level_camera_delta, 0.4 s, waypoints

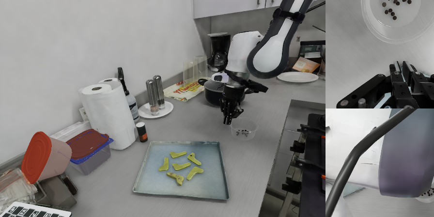R 217 397 590, -16 99 -5, 25 -1 -97, 12. Camera 488, -6 45 89, 99 13 0

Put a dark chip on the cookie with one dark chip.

R543500513501500501499
